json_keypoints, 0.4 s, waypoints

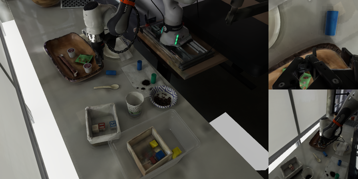R 515 13 86, -1 0 -100, 54 84 -1, 57. Camera 805 874 871, -33 -56 -76, -86 51 0
{"arm": {"points": [516.7, 13.1, 206.2, 494.9, -19.8, 86.5, 536.0, 45.0, 85.8]}}

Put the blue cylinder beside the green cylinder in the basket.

{"arm": {"points": [479.8, 55.6, 206.3, 456.9, 24.6, 86.4, 501.2, 87.0, 86.3]}}
